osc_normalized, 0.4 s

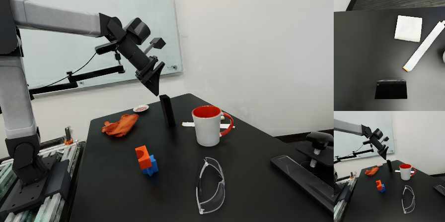R 421 98 162, 56 0 -83, -6 -100 -4, 74. Camera 277 -488 335, 27 87 -41, 92 -36 -16

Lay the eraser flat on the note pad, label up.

[-0.003, 0.000, -0.005, -0.007, 0.005, -0.010, -1.00]
